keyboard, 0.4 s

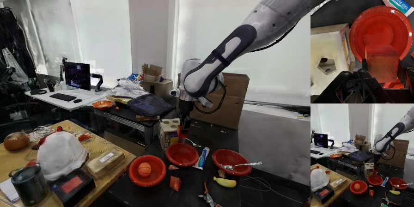R 148 376 606, -2 100 1, 4 1 -100, 47. Camera 564, 0 36 93, 100 -1 0

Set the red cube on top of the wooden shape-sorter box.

> d3 r8 w48 q3 x40
